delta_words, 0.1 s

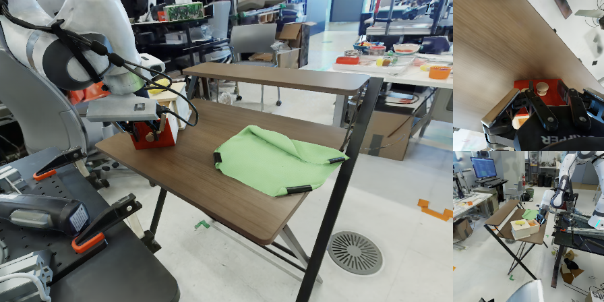R -244 291 583, -8 95 31, -100 -7 -4, 49. Camera 342, -5 52 85, 99 10 0

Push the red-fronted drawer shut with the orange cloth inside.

R right 3 down 2 away 6 cw 1 close 1
